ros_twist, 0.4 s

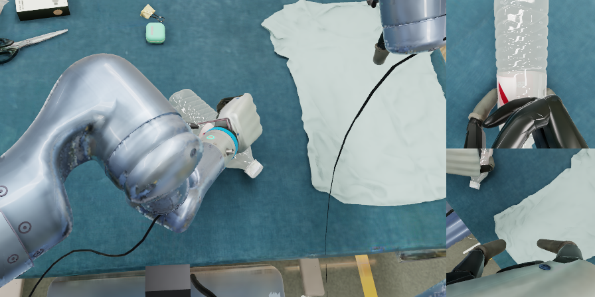R 429 -332 271, 0 12 -99, 85 -53 -6, 43, tips -4 94 123, -14 132 144, -27 84 109, -35 82 78, -49 87 64. L 408 -97 48, 10 8 -99, 64 -77 0, 58, tips 26 82 128, 44 132 145, 49 71 97, 49 79 70, 61 81 55. Camera -3 2 722, 49 -13 -86, -8 -99 11

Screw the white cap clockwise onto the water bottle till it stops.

right_twist: {linear: {x: 0.000, y: 0.000, z: 0.000}, angular: {x: 0.00, y: 0.00, z: 0.00}}
right_gripper: {position: 0.050}
right_thumb: {thumb_x: 0.000, thumb_y: 0.000, thumb_z: 0.000}
right_index: {index_x: 0.000, index_y: 0.000, index_z: 0.000}
right_middle: {middle_x: 0.000, middle_y: 0.000, middle_z: 0.000}
right_ring: {ring_x: 0.000, ring_y: 0.000, ring_z: 0.000}
right_little: {little_x: 0.000, little_y: 0.000, little_z: 0.000}
left_twist: {linear: {x: 0.001, y: 0.000, z: -0.003}, angular: {x: 0.01, y: 0.00, z: -0.01}}
left_gripper: {position: 0.012}
left_thumb: {thumb_x: 0.000, thumb_y: 0.000, thumb_z: 0.000}
left_index: {index_x: 0.000, index_y: 0.000, index_z: 0.000}
left_middle: {middle_x: 0.000, middle_y: 0.000, middle_z: 0.000}
left_ring: {ring_x: 0.000, ring_y: 0.000, ring_z: 0.000}
left_little: {little_x: 0.000, little_y: 0.000, little_z: 0.000}
